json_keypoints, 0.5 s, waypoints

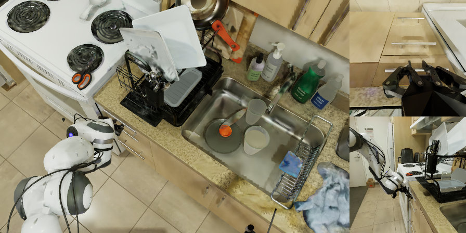R 745 -65 -99, 49 -36 -79, 60 80 1, 42. Camera 112 -353 1273, 44 1 -90, -1 -100 -1
{"arm": {"points": [686.4, -22.1, -3.7, 727.0, -89.8, -99.2, 763.7, -40.4, -98.8]}}

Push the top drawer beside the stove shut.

{"arm": {"points": [695.7, -25.5, -7.6, 735.9, -94.6, -102.4, 773.3, -44.8, -102.4]}}
